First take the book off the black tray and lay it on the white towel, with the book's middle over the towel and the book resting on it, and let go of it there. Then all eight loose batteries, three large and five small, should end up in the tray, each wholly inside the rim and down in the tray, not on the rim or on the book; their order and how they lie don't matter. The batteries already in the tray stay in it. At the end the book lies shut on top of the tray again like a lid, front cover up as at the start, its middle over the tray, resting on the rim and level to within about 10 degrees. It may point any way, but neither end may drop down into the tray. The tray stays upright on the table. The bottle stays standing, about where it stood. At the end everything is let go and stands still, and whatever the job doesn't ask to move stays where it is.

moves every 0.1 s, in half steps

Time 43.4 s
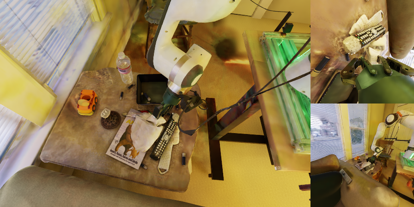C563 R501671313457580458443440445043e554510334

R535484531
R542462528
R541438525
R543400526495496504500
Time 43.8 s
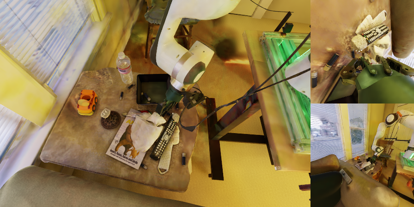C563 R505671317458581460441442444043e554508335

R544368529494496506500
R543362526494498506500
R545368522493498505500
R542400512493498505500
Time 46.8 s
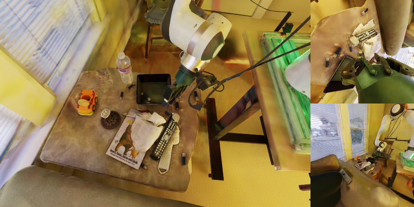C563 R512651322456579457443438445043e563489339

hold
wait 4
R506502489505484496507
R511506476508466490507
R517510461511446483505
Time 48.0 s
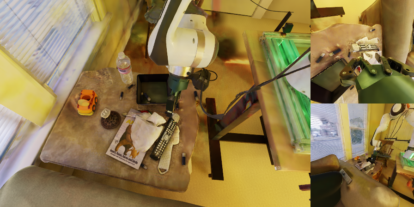C563 R516652311491586450469450419050e563490331

R521524445522424485500
R524526449523424488500
R524526449522422489500
R523524446520422493500
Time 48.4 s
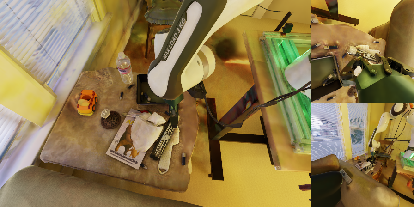C563 R520655303515592462502462408050e562492319

R523524446518422496500
R523522446518420501500
R524522449517420502500
R524522449518420505500
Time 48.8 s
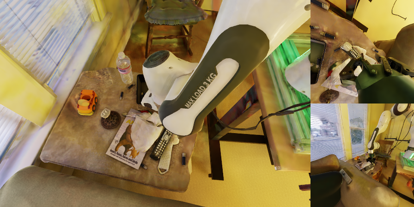C563 R523657294526595481539472413050e565495306

R521522450517420507500
R519522449514418512500e522516435
R515522451509416516500e523514442
R515524451505416521500
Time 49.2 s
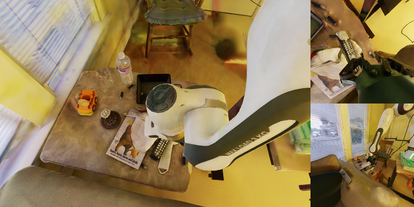C563 R526659285526597498568480430050e569497295

R518522451499416522500
R523522451494418527500
R527522451489418528500
R529538456486424526500
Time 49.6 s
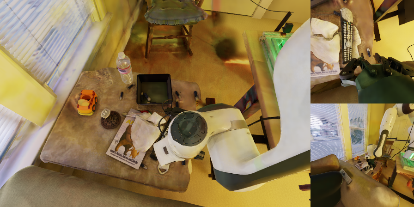C563 R527664275510599505594493467050e572500288

R528554461486428526500
R522570478489450517500
R514580492492470510500
R504574500495484502500
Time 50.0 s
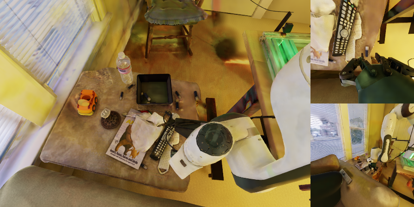C563 R531673272500600503599500490050e571506285

R494568499495490502500
R489546494493494501500
R490528492493494501500
R493514492494496499500
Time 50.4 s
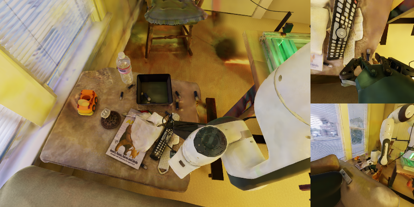C563 R531679272499600503600501492050e569513285

R496504491494496499500
R498500492494496499500
R501500494494496499500
R500502496494496499500
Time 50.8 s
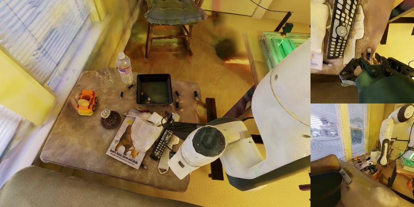C563 R530680272500600502600501492050e568513285

hold
hold
hold
hold
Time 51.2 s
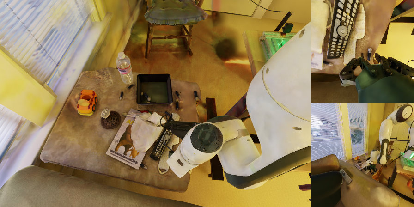C563 R530680271500600500600500494050e566513288

hold
hold
hold
hold
hold
hold
R501502503
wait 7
R499524502
R499528502
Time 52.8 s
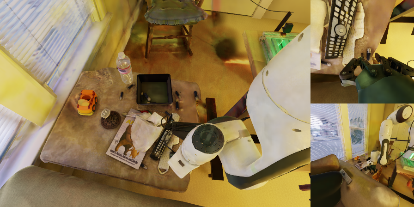C563 R531681271500600500600500494050e566514288

R497530501
R494526499
R494522499
R494520499
R494520499
R494520499
R494518499
R494516499
R494516499
R494514499
R494514499
R494514499
R494514499
R494514499
R500500500
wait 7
R500494500
R500488500
R500488500
R500488500
R502488501
R502488501
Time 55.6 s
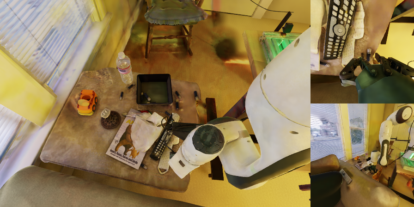C563 R531682271500600500600500494050e566515287

R502488501500500500460
R502490501500500500460
R504490502501500498460
R505494503501500498464
